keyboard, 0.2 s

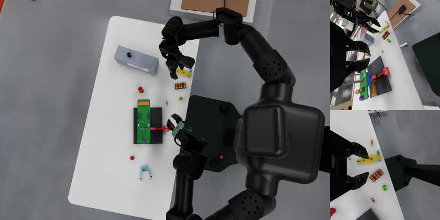R 95 1145 345, 28 93 -22, -52 -5 -86, 54. L 38 1042 67, -35 79 50, -55 26 -79, 20. Camera 1193, 1 99 11, 100 -1 0

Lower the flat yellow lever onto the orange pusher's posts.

R> d5 f1 w7 i1 q5 x1 L> d1 f13 w18 i1 q4 l2
